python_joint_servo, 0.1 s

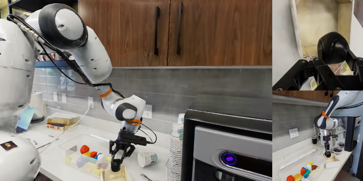R joints 4 10 -8 -136 19 130 -67, 441 16 122, -23 22 -95, -72 62 31, 44. Camera -71 -420 562, 84 53 -12, 54 -84 2
arm.servo_j([0.069, 0.181, -0.141, -2.369, 0.330, 2.272, -1.175])
arm.gripper.move(0.044)

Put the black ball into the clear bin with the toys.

arm.servo_j([0.169, -0.044, -0.070, -2.439, 0.187, 2.312, -0.657])
arm.gripper.move(0.004)
